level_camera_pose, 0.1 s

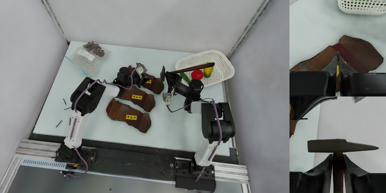R 141 785 540, -81 8 58, -5 -100 6, 20. L 40 892 590, 87 19 46, 46 0 -89, 2. Camera 955, 2 89 46, 100 -2 0
R535696385419508558495400506020 L510723397587519546546500411002

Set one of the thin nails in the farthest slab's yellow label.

R535696385419508558495400506000 L510727397587522544546499411000
